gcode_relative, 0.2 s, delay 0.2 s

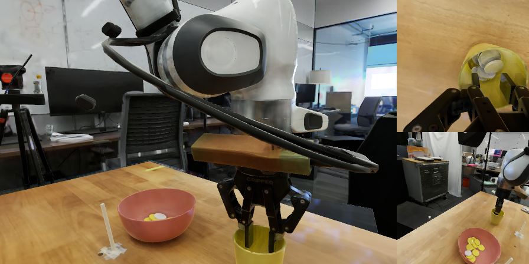R 567 -140 74, 2 0 -100, -32 95 -1, 34. Camera 270 -352 296, 63 76 -14, 77 -64 -2

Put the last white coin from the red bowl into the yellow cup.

G91 G1 X4.0 Y55.0 Z-7.1 A4.8 B-2.7 C0.2 S34.0
